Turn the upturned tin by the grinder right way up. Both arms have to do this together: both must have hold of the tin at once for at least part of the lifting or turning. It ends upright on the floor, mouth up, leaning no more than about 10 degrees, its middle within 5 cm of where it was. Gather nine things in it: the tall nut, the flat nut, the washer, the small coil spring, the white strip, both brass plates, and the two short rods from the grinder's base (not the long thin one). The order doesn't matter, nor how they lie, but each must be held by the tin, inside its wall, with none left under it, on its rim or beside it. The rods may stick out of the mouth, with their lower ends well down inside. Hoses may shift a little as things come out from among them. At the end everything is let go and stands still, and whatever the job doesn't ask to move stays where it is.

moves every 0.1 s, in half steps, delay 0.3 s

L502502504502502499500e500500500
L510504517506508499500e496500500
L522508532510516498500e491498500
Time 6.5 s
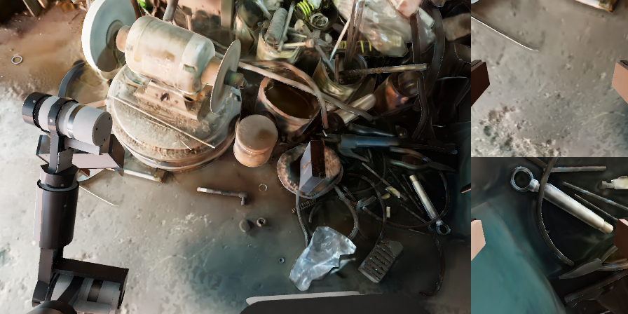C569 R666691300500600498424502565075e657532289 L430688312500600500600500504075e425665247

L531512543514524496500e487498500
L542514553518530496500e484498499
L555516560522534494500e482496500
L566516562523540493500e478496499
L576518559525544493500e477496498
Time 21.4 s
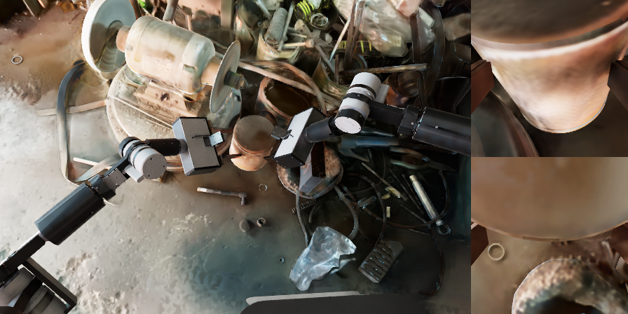C569 R536702338465591521546498589071e637606295 L511702341579553530529511405069e403657249

R491490491499504503500 L494492492497504495500
R485486483498508505500 L491488486497508493500
R486484484497508508500e509508500 L490486489498508490500
R492490493e509512500 L495492494497504495500
R496496500
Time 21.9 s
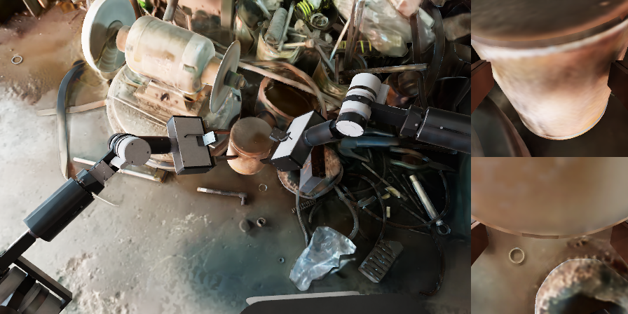C569 R533699334462590520550502586071e638605296 L509699338584549524524507403069e401656249

hold
hold
hold
R492494493499502503500 L497496493498504496500
R486488484496506506500 L492490488497508493500
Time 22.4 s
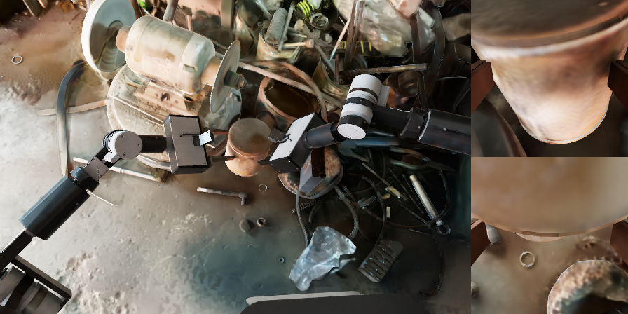C569 R532698333460590520552504585070e640606296 L508698337586547522522505403069e401656249

R484486481495508509500 L490488487494508492500
R484486481496510511500 L489488485491508491500
R485486483497508508500 L489486485493508490500
R490490489498504505500 L494490492497506495500
R488492488497506508500 L494494492496506495500
R485490483496510511500 L491490486490508493500
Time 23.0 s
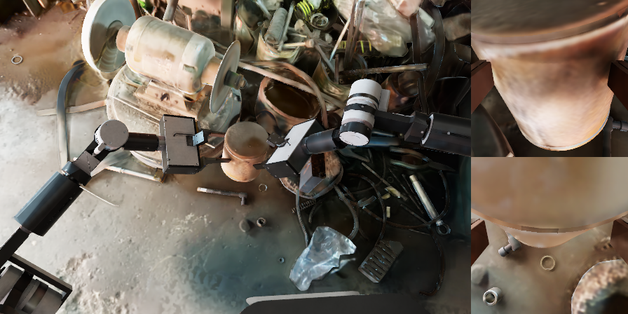C569 R529695328456588520557510581070e641605296 L505695334590541513515498401069e401655249

R484488481494510511500e513516499 L491488485489508492500
R489492485495506509500e510518498 L493490490493504494500
R489492485495508509500 L493492490491504495500
R484490481495510513500 L491492485488506493500
R484492481495510513500 L491490485488506493500
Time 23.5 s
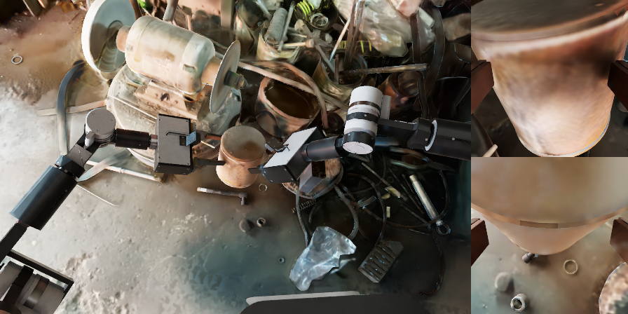C569 R526693323450584520562518576070e643607296 L502693331593537505509490401069e401654250

R487492482493510514500 L492492484486506493500
R486492480492510517500 L492492484484506494500
R491494485494508511500 L494492487489504496500
R491494486494508511500 L495494489488502497500
R488494484494510516500 L493496486483502497500
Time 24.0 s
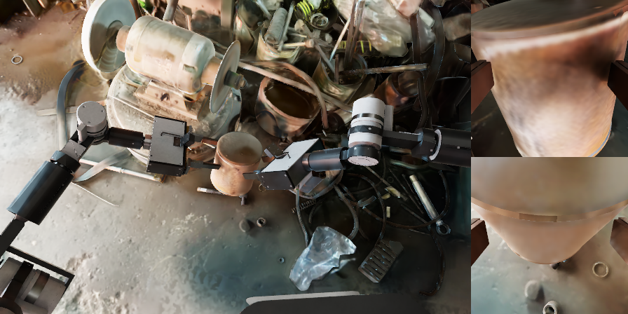C569 R522690318442579521566531569070e647610296 L499691327595531496503477403069e401653252

R491498486495508513500e514530493 L496496486488502497500
R492498488493508512500e515530491 L497496488488502499500
R491496486491510513500 L497496488484502499500
R494498487494508511500 L497498488486502498500
R495498489495508513500 L497498488487500500500
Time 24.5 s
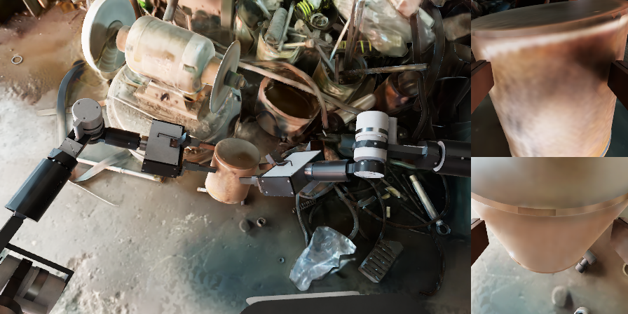C569 R519689313434572521567544559070e651617295 L498689323596527490500464407069e401652253

R495498489493508514500 L499498489486500502500
R496500491494508511500 L499500489487500501500
R497500495496506506500 L498500492491500500500
R497500495494504507500 L498500492491500500500
R495500494493506510500 L498500492489498501500
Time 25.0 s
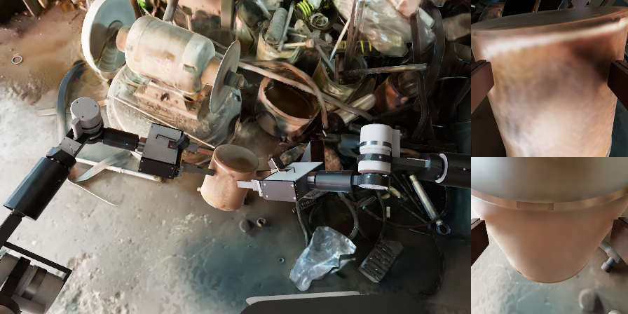C569 R518689310428565523566555552070e655623293 L497689321596526486500453412069e400651253

R497500495495506509500 L498500492489498501500
R497500495495504509500 L498500492490500502500
R498500496496504506500 L499500494492500502500
R498500496496504506500 L499500494494500501500
R498500496496504506500 L501502493492500502500
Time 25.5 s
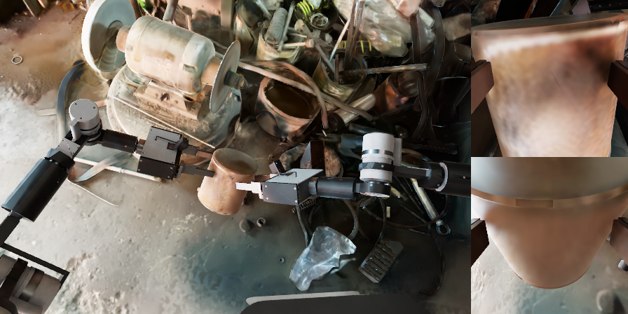C569 R517689308424561523564562545070e657629290 L496689319596525485502444417069e399651253

R501502497496504506500 L502502495492498502500
R498500496496504506500 L500500496494498501500
R498500496496504506500 L499500494494500501500
R498500496496504506500 L499500494492500502500
R499500498497504504500 L500500496494500501500
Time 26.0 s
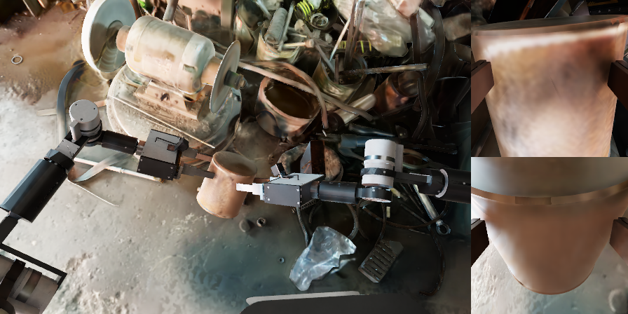C569 R517689307421557524561568541070e660633288 L496689318595526484503439421069e399651253

R499500498497504504500 L502500495494500501500
R499502498496504506500 L502500495492498502500
R498502496494504507500 L500500496492498502500
R498502496495504504500 L501500493492498502500
R499500498495504504500 L502500495494498501500
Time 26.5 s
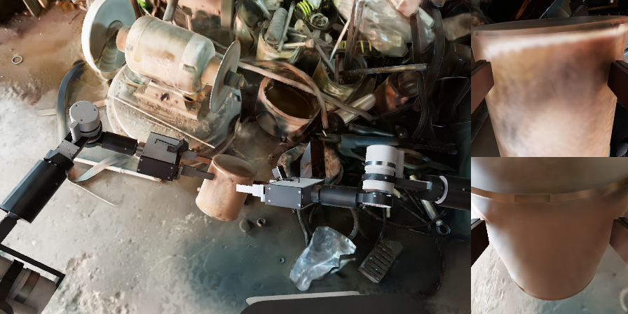C569 R517689306420554525559572536070e661638285 L496690316595526483505434425069e398651252

hold
hold
hold
hold
R499502498498504505500 L502502495492500502500
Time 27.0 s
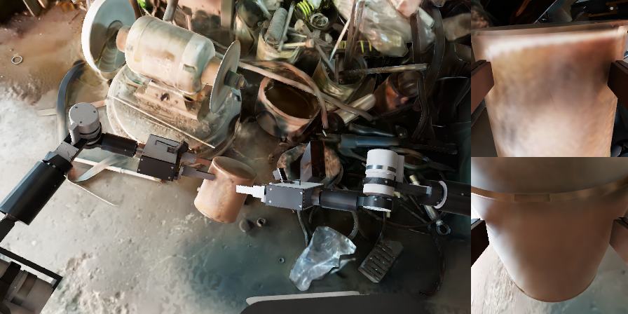C569 R516690305418552525558575532070e662643282 L496690316595526484507431428069e397650252

R498502496493508510500 L503502492486498504500
R499504494488510512500 L502502490483496506500
R500506491487512515500 L502504486478496506500
R501508488485512516500 L503506483477494507500
R501510488481512516500 L504506485475494507500
R502510490481514516500 L504508485473494508500
R502510490483514515500 L504506485476492509500
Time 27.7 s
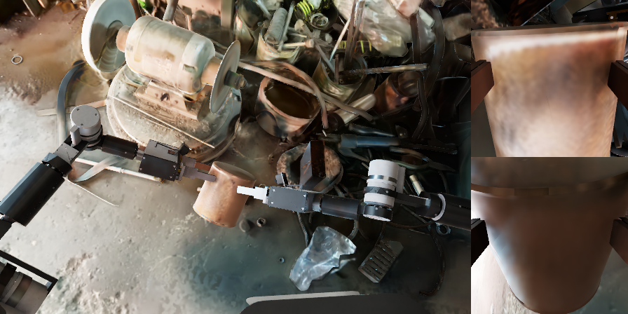C569 R516691303415545528551583520070e664651275 L496691314594529483513421440069e395650251

R503512488482514513500 L505508482476492509500
R503512488479514512500 L505510482473492508500
R501512488479514512500 L506508484475492507500
R502512490481514511500 L506508484476492509500
R503512488480512509500 L506510484476492509500
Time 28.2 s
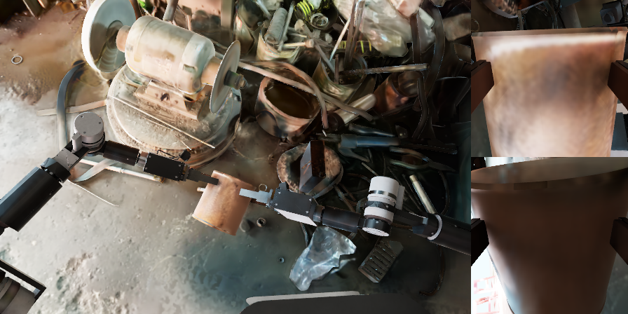C569 R517694300414539532540591498070e666662262 L497694310593533483525410463069e391648250

R505512487477512508500 L506510484476492509500
R506512489477512508500 L505510482474492510500
R503512488479512508500 L503512483476492509500
R503512488478512506500 L504512485476492509500
R505512487476512505500 L506512484474492510500
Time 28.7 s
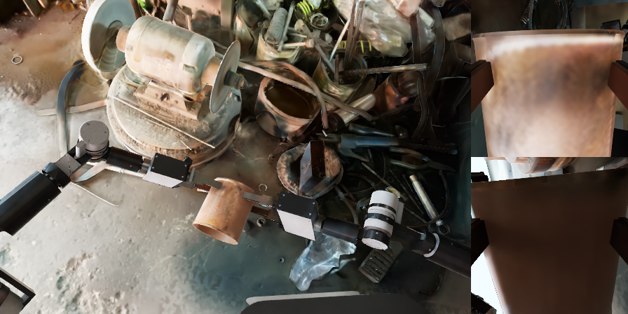C569 R519698297414538535530592473070e665671249 L498697306591538482537407490070e388646250

R506512489478512504500 L505512482475492512500
R504514489478512504500 L505512482476492511500e500510491
R503514488477510502500 L505514482476492509500e505516487
R504514485477508502500 L507516481476490509500
R505512487477510502500 L507514481476490511500
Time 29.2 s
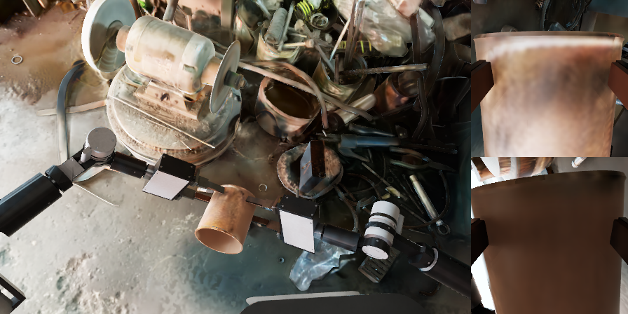C569 R520701294417542536523585453070e662676239 L499701302588542481545412513070e387644251

R505514487476510500500e482510466 L506514480474492510500
R504514485475508498500 L505514482476490509500e508518489
R504514485475508498500 L507514481476490511500e510524484
R507514486475506498500 L508516479476492509500
R507514486474506497500 L508516479476490509500
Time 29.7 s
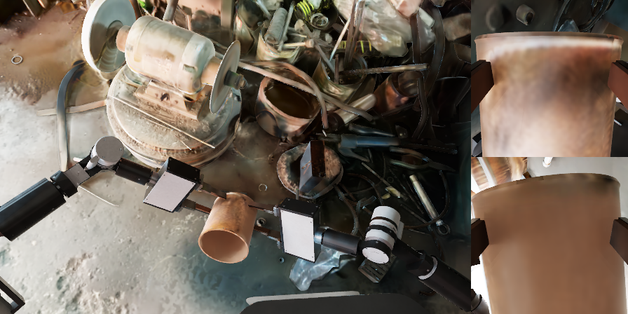C569 R522706289420551532517571431070e659679231 L500705297585547478552424539070e387645250

R505514487476506496500 L508516479476490511500
R504514485476504496500 L506516480476492511500e513520490
R503508492486504498500 L504508489486496507500e517528483
R503508492488502497500 L507510488487494506500
R507514486480502494500 L509516481480490509500
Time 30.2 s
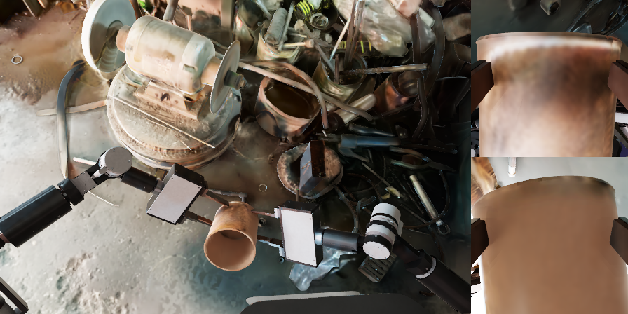C569 R524710285424561523516551416070e655679229 L501710291582551474555441559070e389648248

R503508492485502496500 L505510487486494507500
R502508490485502496500 L506510489486496507500e515520489
R505514487480502494500 L508516483480492509500e520526486
R503512492487502495500 L508512485486494507500
R505512491487502495500 L508512485487496506500
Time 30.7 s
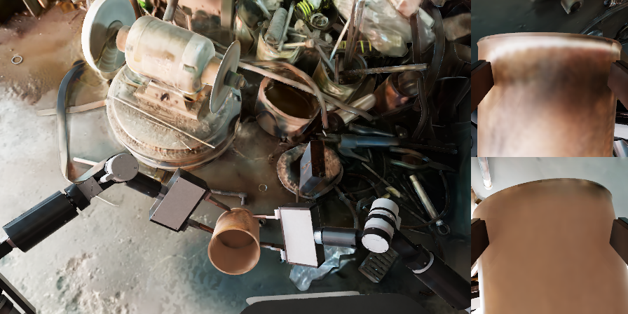C569 R525713282427567515517538409070e653679230 L502713288580553471555454569069e391651246

R507516486481500493500 L509516482484492508500
R504512489484500494500 L508514485485494509500e515518489
R505512491484500494500 L508514485486496509500e521522488
R507514490484500494500 L511516486488494508500
R505514491487500495500 L509516487488494508500
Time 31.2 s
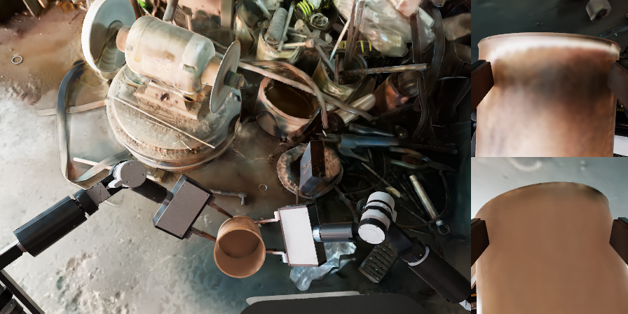C569 R527718278432573504519523405070e650678232 L503718283577555468555469578069e394655245

R505512491489500496500 L507512488490496507500
R503510492491500495500 L508510489492496506500e515518489
R504510494492502497500 L507512492494496505500e517522485
R504508494492500497500 L509512491494496505500
R504508494494500496500 L507508492494498505500
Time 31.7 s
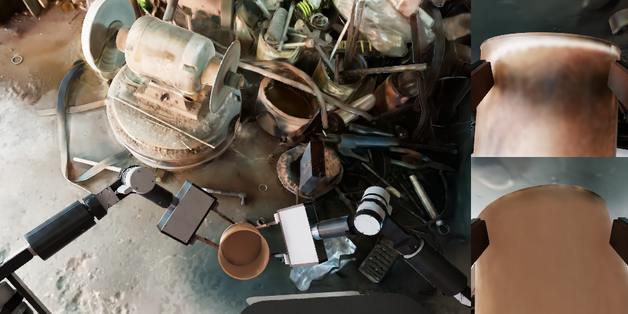C569 R529722276436577495521511403070e648677234 L505722280574557466553480582069e397657244

R501506497495500498500 L506508493495498504500
R500508496493502499500 L506508493495498504500e513514490
R499504498 L505504496e514516487
R501502497 L507502497
R501504497497500499500 L505504497496498502500
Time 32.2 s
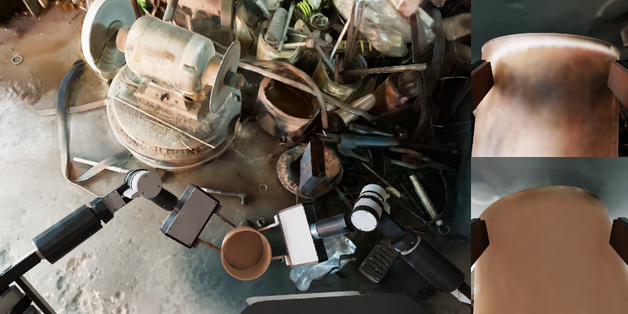C569 R531725274438578490522505403070e647676236 L506725278572560465552486584069e400660242

R501506497 L505506497497496504500
R499504498497500499500 L505504497
R501504497 L505504496497498504500
R499502498497502499500 L505504496e512510492
R499502498 L505502497e513512490
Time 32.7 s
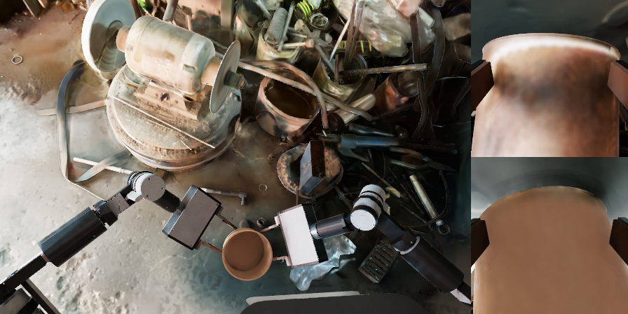C569 R532727273440579488522503403070e647676235 L507727277571561465552488585069e402662240

R499502498 L505502497
R499504498497500499500 L504502498498498501500
L504502498
R499502498 L505504497499500503500
L505504497
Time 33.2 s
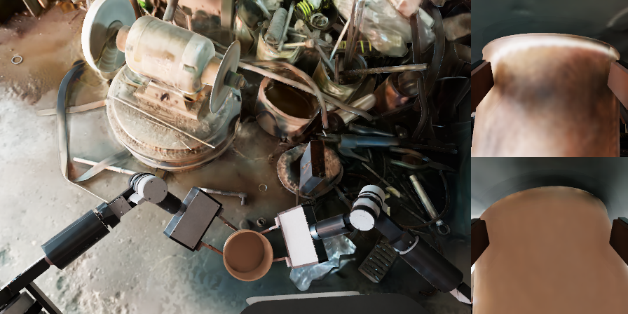C569 R532727273440579487522501403070e647676235 L507728277570562465552490585069e403664239

R500502500497502499500 L504502498
R500502500 L504502498498498501500e509510491
R499502498 L504502498e511510490
R499504498 L505502497499498503500
L505502497
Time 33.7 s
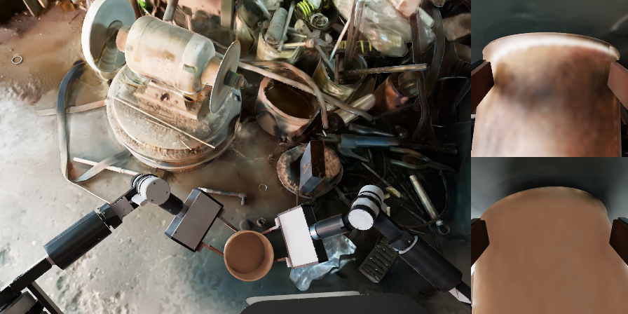C569 R533729272441580486523500403070e647676236 L508729276569563465552491585069e404664239

L504500498
hold
hold
hold
hold
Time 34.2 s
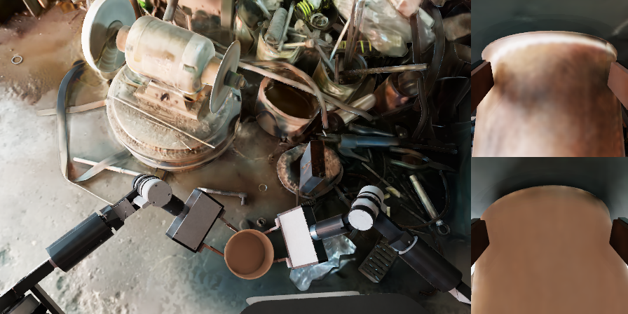C569 R533729272441580486523500403070e647676236 L508729276568564465552492585069e405665238

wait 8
R497500499497502499514 L504500498498500501514
R497500499497502499505 L504500498498500501505
hold
hold
hold
hold
R505494502 L495496504
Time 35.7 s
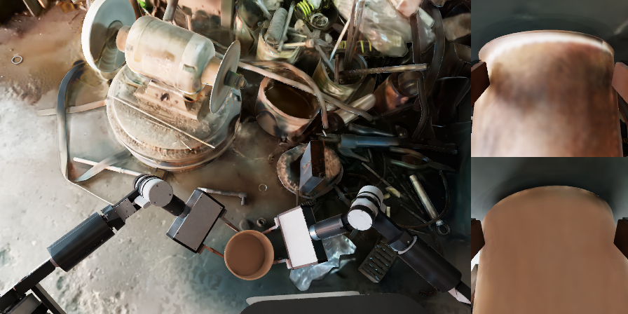C569 R533729272441580486522499403075e647676236 L508730276568564464552492585075e405665239

R511492504 L490492507
R512494503 L488492508
R512496503 L490496507
R511496504 L492496506
R510496502 L492496506
R510496502 L492496506
R507498501 L492496506
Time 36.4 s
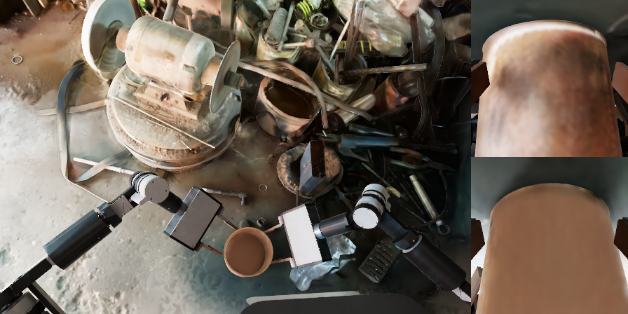C569 R535727273441579486522499402075e649676236 L507728277568564464551493585075e404664239

R507498501 L491498504
R507498501 L493498503
R505498502 L495498504
R505498502500500500472 L495498504500500500472
R504500500500500500472 L495498503500500500472
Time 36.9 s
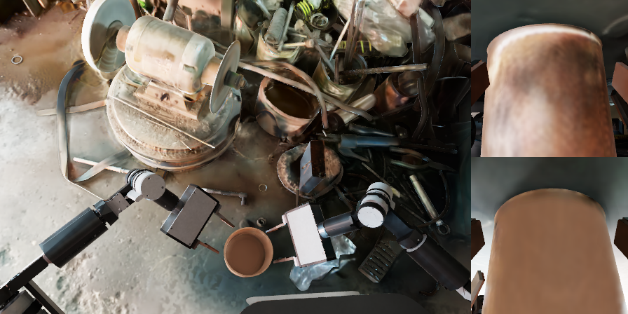C569 R537726273441579486522499402075e651676236 L505727278568564464551493585075e403663240

R504500500500500500490 L495498503500500500490
R504498500 L496498502
R504498500 L496500502
R504500503 L495500503
R504500503 L495498504
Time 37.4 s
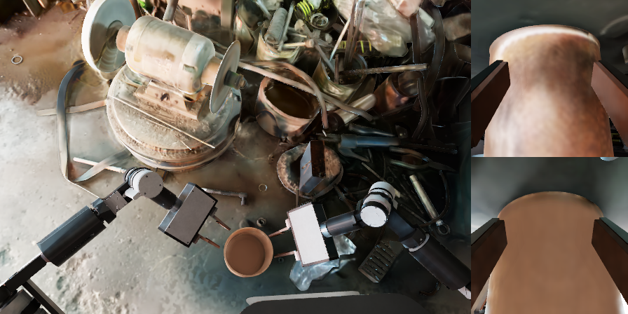C569 R539726274441579486522499402049e652677236 L504726279569563464552492585049e402663240

R504498500 L495498504
R504498500 L495498503
R504498500 L496498502
R504498500 L496498502
R505500502 L495498503
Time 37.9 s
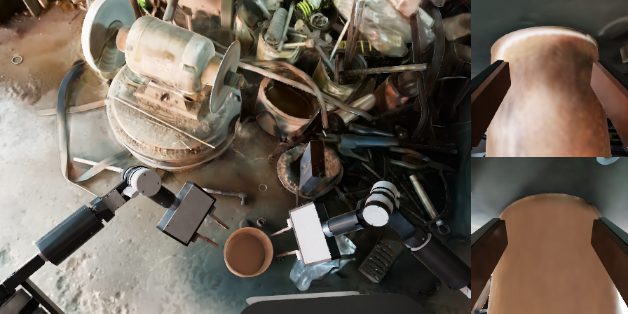C569 R540725274441579486522499402048e653677236 L503726280569563464552493585049e402662240

L497500504
hold
hold
hold
hold
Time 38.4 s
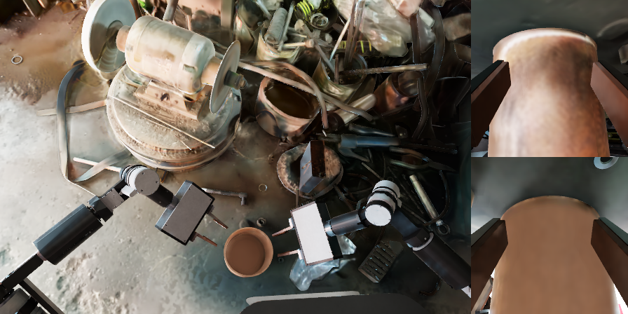C569 R541725274441579486522499402048e654677236 L502725280568564464552493585049e401662240

L500500500504502498500e500502496
L503498496511508499500e506508493
L505498496518518500500e516514492
L506496499529526500500e526520490
L506494504536532501500e533524485
L503492512541536503500e539526484
L497488521546536503500e543528480
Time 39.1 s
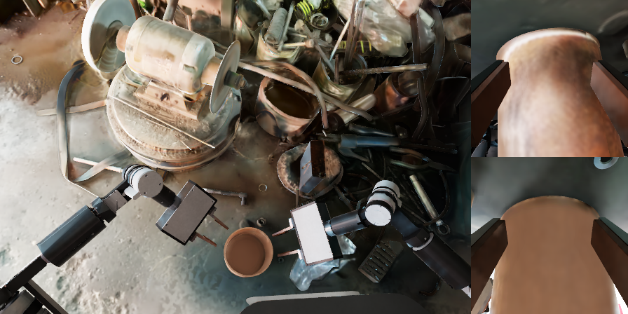C569 R541725274441579486522499402048e654677236 L502725280564569465562481576049e405665239

L489482529547534507500e546530476
L483478534546532509500e550528474
L477476540545530512500e552526474
L467472542543524515500e552524474
L458468537536520516500e549522473
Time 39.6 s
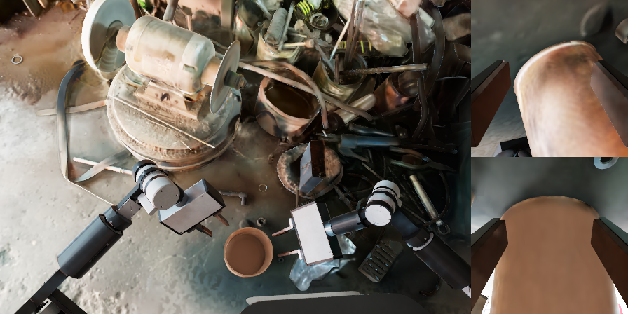C569 R541725274441579486522499402048e654677236 L500721285550584477583462541049e415671234

L454466533532514516500e547520473
L453466527527510516500e544516475
L453472518521508517500e539512480
L459476511515504513500e532510483
L468482506509502509500e523506487
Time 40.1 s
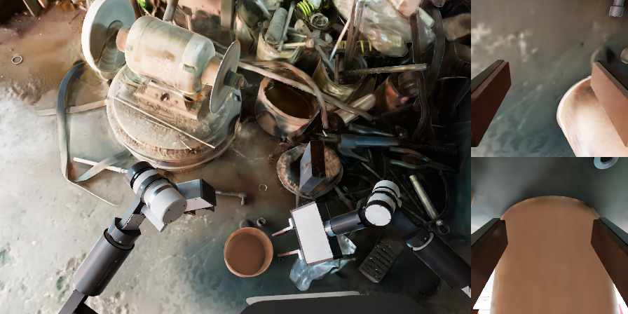C569 R541725274441579486522499402048e654677236 L487712296531595503595469508048e429677227

L481490502504500505500e514504491
L494496501e505502496
hold
hold
hold
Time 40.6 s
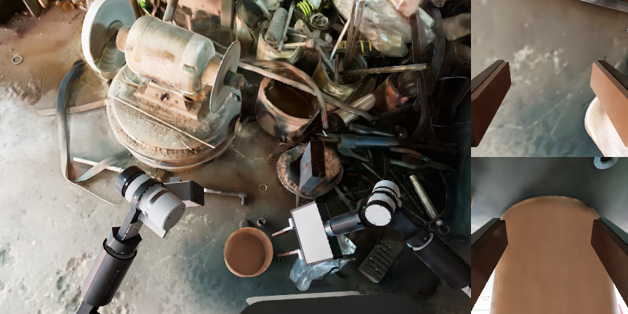C569 R541725274441579486522499402048e654676237 L480708298524597510597476504048e435679224

hold
R500496500503496501500e500498504
R502488499509482500500e500492520
R506480499514468498500e501484539
R511470499519456498500e501476555
R518464500523446498500e504470565
R526462503527438496500e504462571
R534462506527434496500e505456573
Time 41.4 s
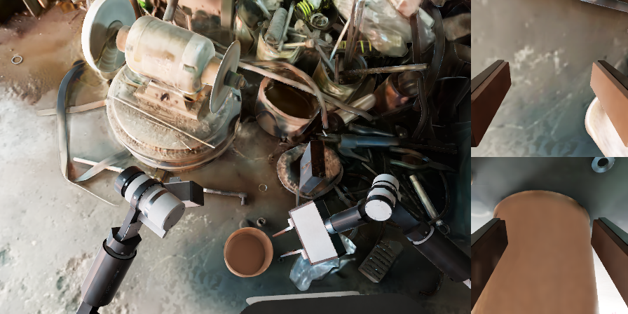C569 R542721273444581482540507408048e654674243 L480708298524597510597476504048e435679224

R541462507525436497500e506454570
R544464510522438496500e506452565
R544468513519444493500e504452560
R539472513515452495500e503458549
R531478510510464498500e503468534
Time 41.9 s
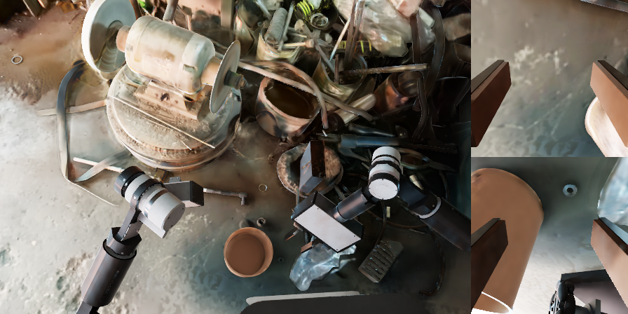C569 R551711273461588473585523452048e655663261 L480708298524597510597476504048e435679224

R519488507505480497500e502482519
R506496504502494499500e499492507
hold
hold
hold
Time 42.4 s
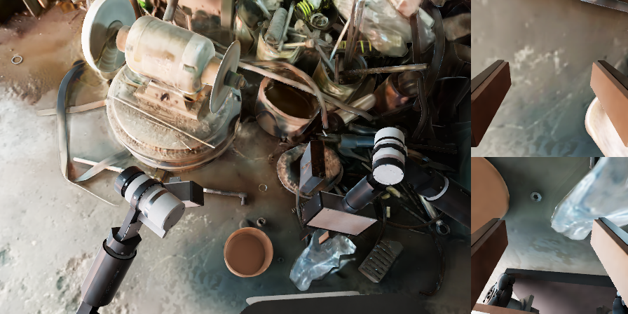C569 R559706276474592471596523486048e656655271 L480708298524597510597476504048e435679224

hold
R495504494502494499500e495496503
R480510481507480501500e479490508
R465518468512464503500e465480514
R457528456519448502500e451470518
R458536453522436501500e440462522
R463542460524432500500e435456522
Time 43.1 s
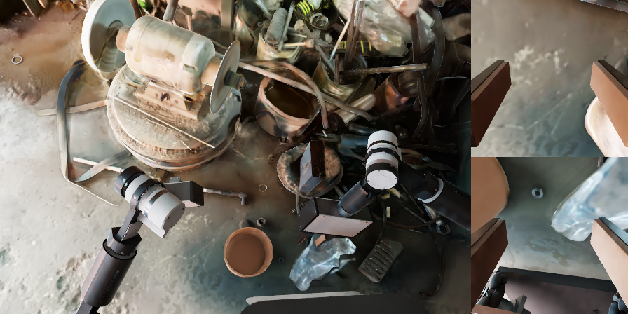C569 R556708273477593472597524498048e653653272 L480708298524597510597476504048e435679224

R470546470528430498500e434452520
R482546484529430495500e433450518
R489542501528434494500e441450515
R494536511523444493500e450456510
R499524516519460493500e463466506
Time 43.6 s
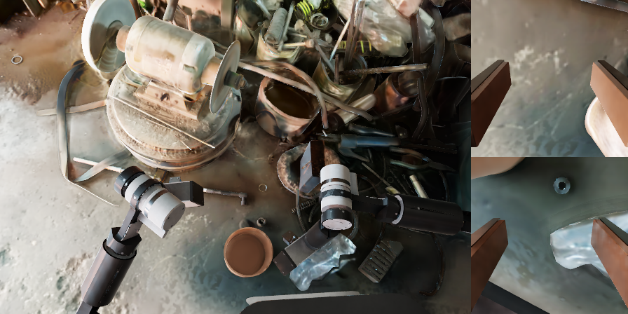C569 R547719263492598484578516561048e637642278 L480708298524597510597476504048e435679224

R500512513512478497500e478480504
R500504504504492498500e492492502
hold
hold
hold
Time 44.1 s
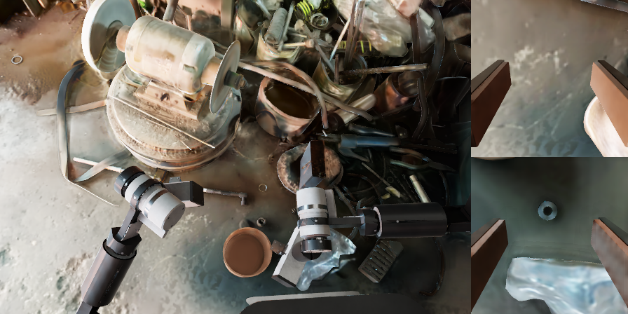C569 R546726265500600500549500587048e627633280 L480708298524597510597476504048e435679224

hold
R499502498502514504495
R499502498506528508495
R502502499506530508492
R502502499505532506492
R500510500505528506492e517534483
R500516500505522506492e517540479
